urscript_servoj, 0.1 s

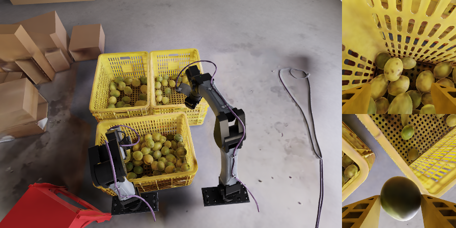R joints 13 118 108 -63 2 -41, 452 -111 342, 29 2 -96, 78 -59 22, 45. L joints 16 95 24 22 1 1, 323 301 190, 63 16 -76, 26 -97 1, 67. Camera -135 43 1158, 54 -3 -84, -8 -100 -1
servoj([0.2315, 2.0576, 1.8792, -1.1028, 0.0396, -0.7194]) # right
rq_move(133) # right
servoj([0.2865, 1.6596, 0.4181, 0.3850, 0.0247, 0.0148]) # left
rq_move(72) # left

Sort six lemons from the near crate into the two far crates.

servoj([0.1940, 2.1092, 1.9565, -1.0646, 0.0250, -0.7299]) # right
rq_move(195) # right
servoj([0.3135, 1.9014, 0.3464, 0.7245, 0.0388, -0.0005]) # left
rq_move(75) # left
